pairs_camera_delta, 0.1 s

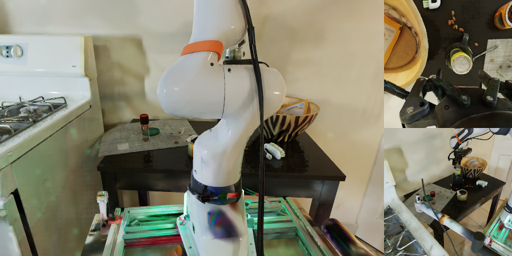R 176 -141 1168, 3 92 39, -97 12 -19, 88. Camera 501, 1 -92 -38

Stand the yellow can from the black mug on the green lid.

position x=-7 y=-3 z=-9 rotation rx=-0.2 ry=-2.3 rz=+1.7 grip=+1
